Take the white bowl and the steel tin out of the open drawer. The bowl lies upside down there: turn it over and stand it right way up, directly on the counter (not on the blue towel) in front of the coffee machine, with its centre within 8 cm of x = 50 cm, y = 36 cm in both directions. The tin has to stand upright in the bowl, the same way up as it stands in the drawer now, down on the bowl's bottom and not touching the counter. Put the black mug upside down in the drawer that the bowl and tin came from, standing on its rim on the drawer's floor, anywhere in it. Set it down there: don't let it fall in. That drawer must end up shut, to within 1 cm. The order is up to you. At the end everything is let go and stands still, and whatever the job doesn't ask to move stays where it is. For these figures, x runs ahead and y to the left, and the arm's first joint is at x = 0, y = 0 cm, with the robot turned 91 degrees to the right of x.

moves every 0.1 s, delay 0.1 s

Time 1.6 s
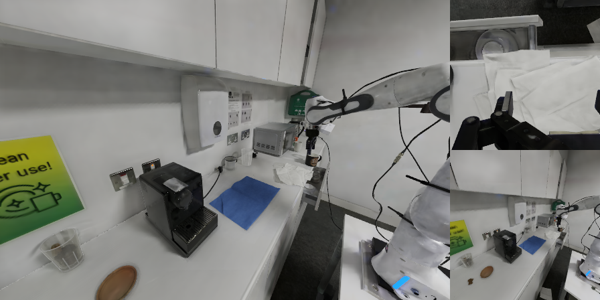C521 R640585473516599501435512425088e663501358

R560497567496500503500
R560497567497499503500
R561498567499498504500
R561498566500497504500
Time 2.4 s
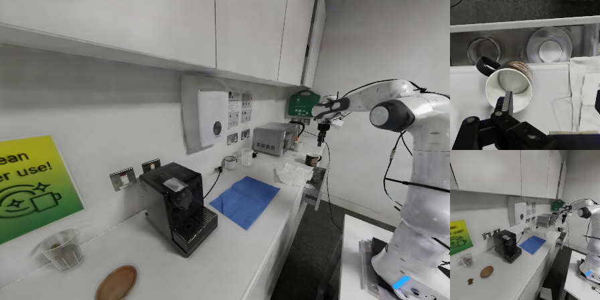C521 R676584509508600504435508425088e660512386

R535498541503496504500
R529498534503496504500
R521498526502496503500
R515498520502496503500
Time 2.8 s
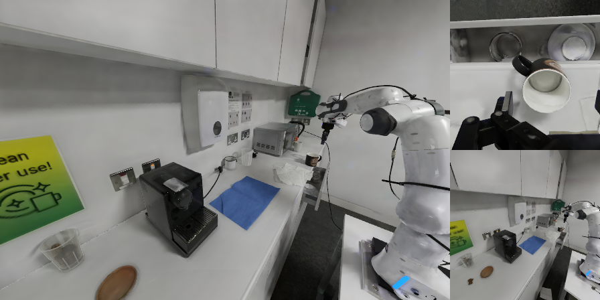C521 R687584519505600508436510424088e663518394

R507498513501497502500
R502498508500498502500
R499498505499498502500
R498498503499498502500
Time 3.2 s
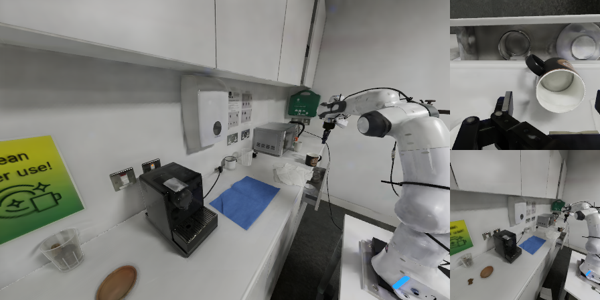C521 R689584522505599509437510423088e664520397

R499498502499498502500
R499499501500498502500
hold
hold
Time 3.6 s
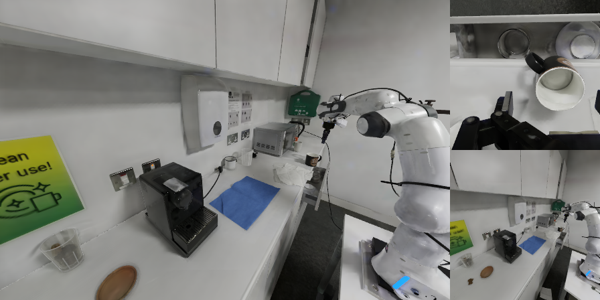C521 R689584523504599509438510422088e664521398

hold
hold
hold
hold
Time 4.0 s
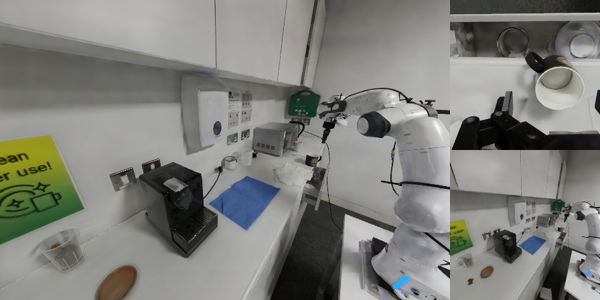C521 R689584523502600509438509422088e664520397

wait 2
R498507493500500502500
R496515487501500503500
R493529475501500506500
R490539464503500508500
R484550449504500511500
R480558437505499514500
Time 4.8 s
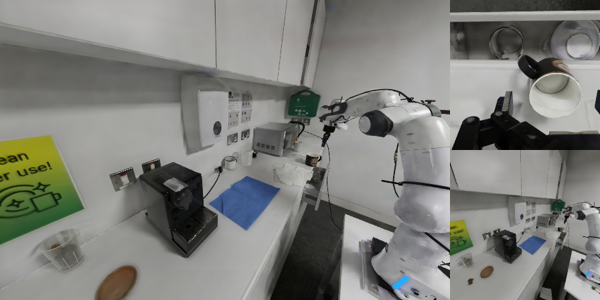C521 R688594519497599510437506422088e665518394

R477568433505499514500
R477575433505499513500
R481583446505500509500
R486587459504500506500
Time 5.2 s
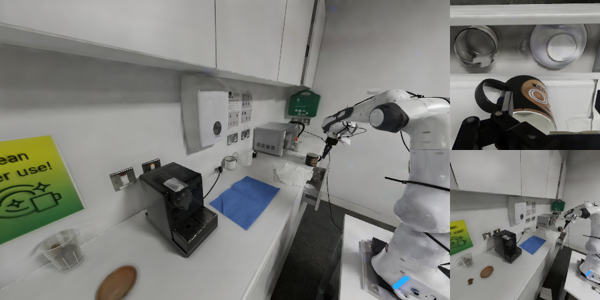C521 R683616505483598512438499422088e665513389

R492584473503500503500
R497580484
R500571492
R502564496
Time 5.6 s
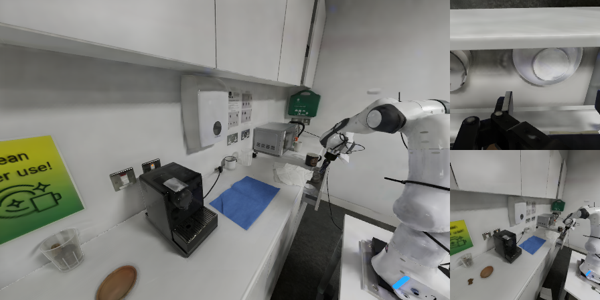C521 R680641499480597514438498422088e665516392

R504550497
R506538496
R511522493
R515509491
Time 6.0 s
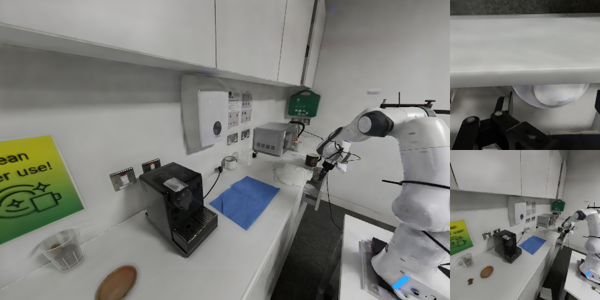C521 R681655498480597513438498422088e666521399

R523501484
R528498477
R536498468
R545498459
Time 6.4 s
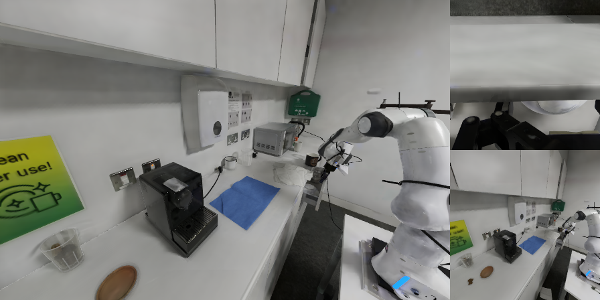C521 R685656496479597514439498421088e668522399

R551498453501501497500
R553498450501501497500
R550497451501501497500
R544497454501501497500
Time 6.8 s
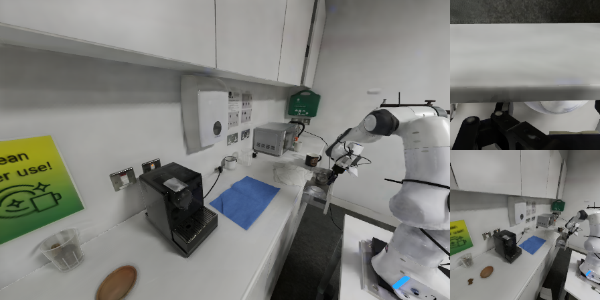C521 R697656488479597514439498421088e672520397

R534497461500501497500
R525497468
R515496476
R508496482
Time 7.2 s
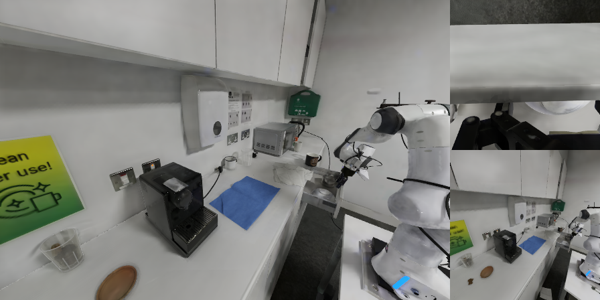C521 R706657481479597514438498421088e675518394

R503496485
R502496486
R502496486
R502496486
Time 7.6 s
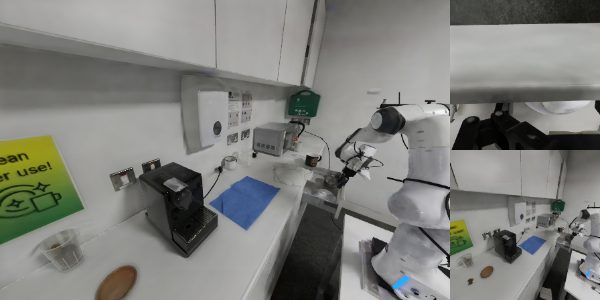C521 R706656481480597514438499421088e675518394

R502496487
R502497488
R502499491
R502500494
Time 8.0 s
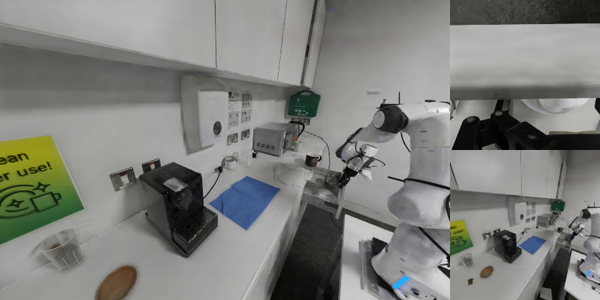C521 R707655478481597515438500422088e675516392

R502501496
R502502497
R502502498
R501502498
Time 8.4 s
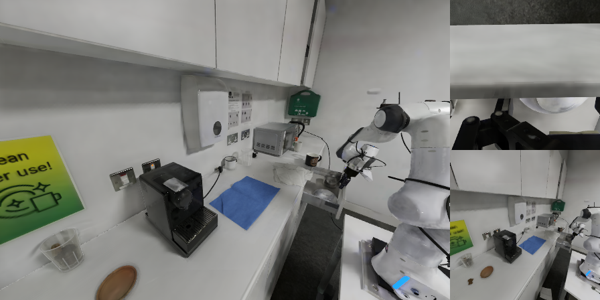C521 R707655478481597515438500422088e675516391

R501502499
R500502499
hold
hold
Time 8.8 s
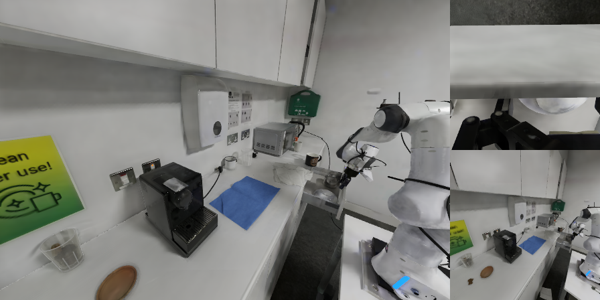C521 R707655477481597515438500421088e675515391

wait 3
R498492503
R495483505
R490466505500498499500
R484451504501496497500
R476439492502487491500
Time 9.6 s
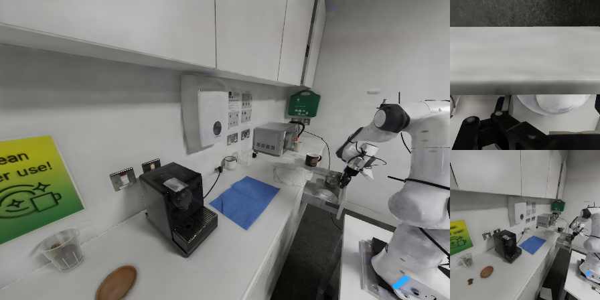C521 R708651478485598514440502420088e673513387

R469434480502479484500
R466439472503473479500
R467446471505471475500
R470458474506470474500
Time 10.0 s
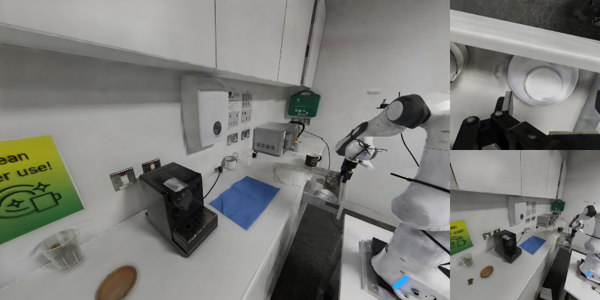C521 R702635472503599512463512408088e670506374

R474467478506470473500
R479477485506470472500
R482484492505470471500
R485491500504470471500
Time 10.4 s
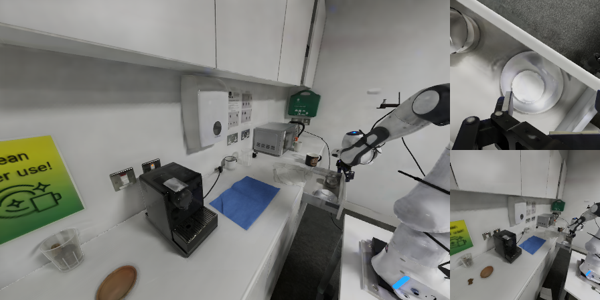C521 R696629466529593521501521402088e670501360

R487496506503471471500
R490502513503471471500
R494505517504471470500
R496511523504470470500
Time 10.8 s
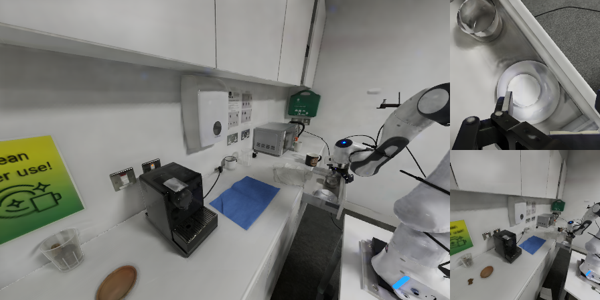C521 R691631465546581537540518410088e669501360

R495514528505470471500
R491518536507468473500
R487519543509467475500
R485527545510474479500
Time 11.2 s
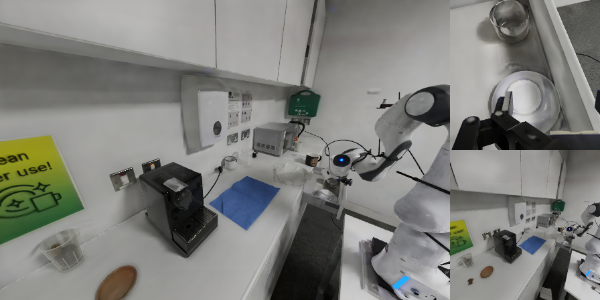C521 R690638468550566557572505431088e666503368

R484535545510482484500
R488544537508495490500
R493551529506504495500
R498548524505509497500
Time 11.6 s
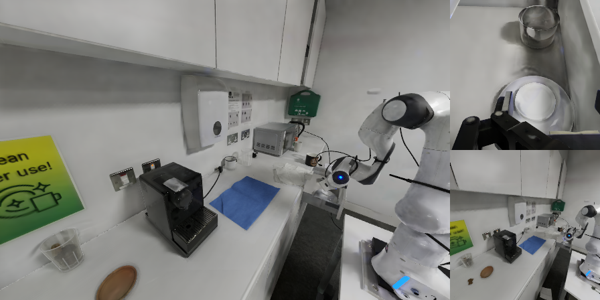C521 R687649473549556566581499441088e661509381

R501543521504511499500
R501532520504510499500
R503528515503509500500
R502516516504506500500
